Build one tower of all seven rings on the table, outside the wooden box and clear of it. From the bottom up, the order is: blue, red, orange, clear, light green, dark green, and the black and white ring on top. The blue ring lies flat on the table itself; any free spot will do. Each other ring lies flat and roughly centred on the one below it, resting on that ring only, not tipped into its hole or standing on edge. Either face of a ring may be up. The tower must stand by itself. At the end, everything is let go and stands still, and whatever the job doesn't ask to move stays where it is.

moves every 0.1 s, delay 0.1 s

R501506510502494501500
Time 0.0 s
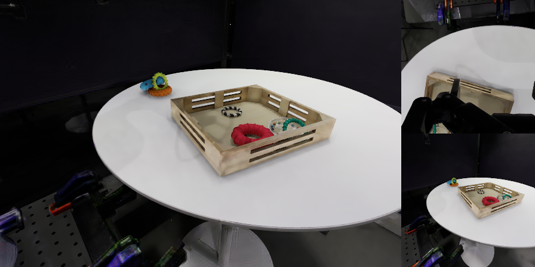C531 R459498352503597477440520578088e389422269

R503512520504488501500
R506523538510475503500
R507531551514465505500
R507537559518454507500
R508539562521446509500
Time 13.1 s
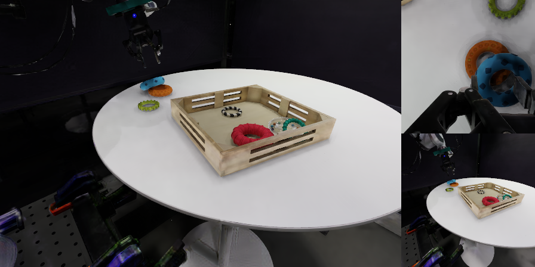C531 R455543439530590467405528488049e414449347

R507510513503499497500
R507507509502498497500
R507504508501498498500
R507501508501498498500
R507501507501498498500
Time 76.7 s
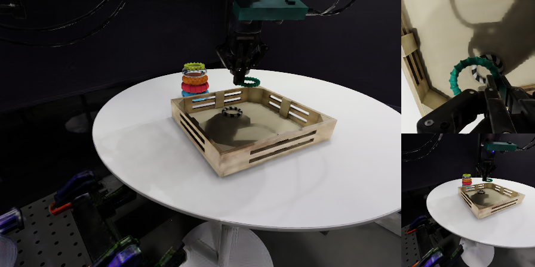C531 R521541385499600503403499478012e443428307

R443475557496503498490
R445478557496503498490
R447480557496503498490
R455486551497503498490
R464491546497503498490
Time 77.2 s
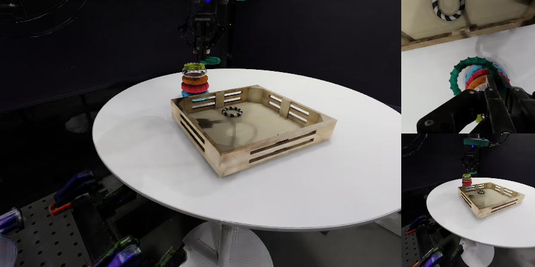C531 R497533409498600502403499478012e437427312

R476499535497503498490
R484504527497503498490
R494510516497503498490
R500513508497503498490
R504512503497502498490
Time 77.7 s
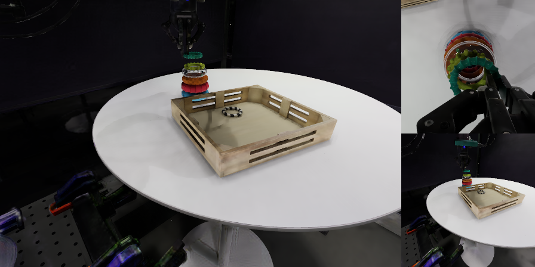C531 R486532421498600502402498478012e436429317

R505511502497502497490
R505509502498502497490
R505508503498502497490
R505505503499502497490
R505503503499502496490
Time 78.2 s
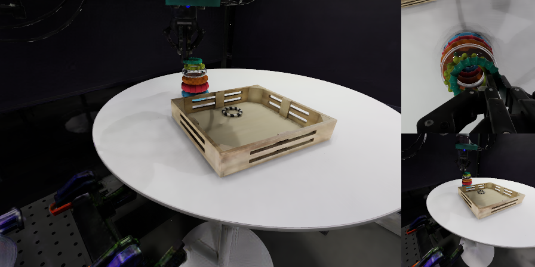C531 R485536420497600500403497478012e437431318

R505501503499502496490
R505501504500503496490
R505501504500503496490
R505500504500502496490
R503501503500502497490
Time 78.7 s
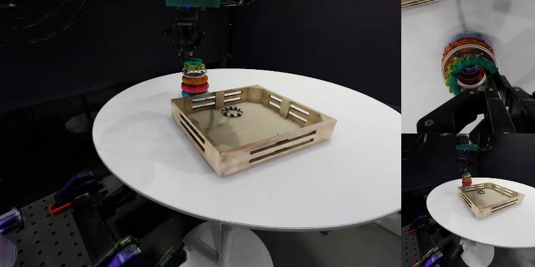C531 R486537420498600500402498479012e438431319

R502501503
R502501502
R503500500
R503500499
R502500499
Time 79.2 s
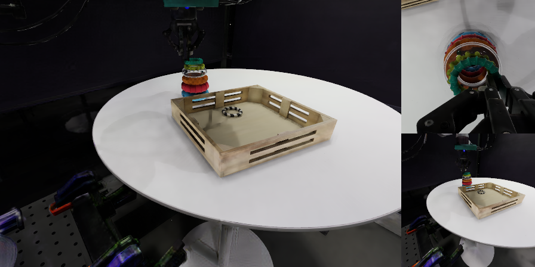C531 R486537421500600500402500480012e437431319

hold
hold
hold
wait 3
R500500500500499500522
R500501500500499500522
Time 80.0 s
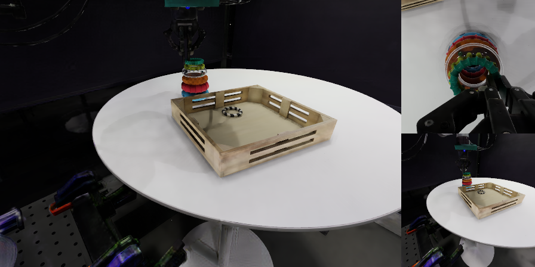C531 R487537421500600500402500481013e437431319

R500501500500499500521
R500501500500499500511
hold
hold
hold
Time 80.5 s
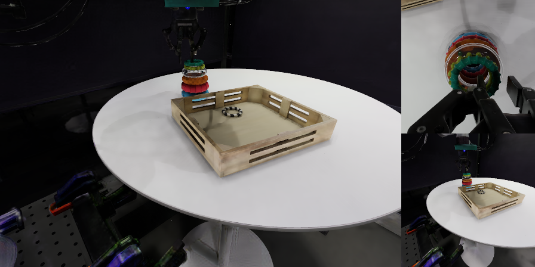C531 R487537421500600500402500480034e437431319

R500490500
R500479500
R503469496
R504462490
R515472474498500502507
R526485460498500502507
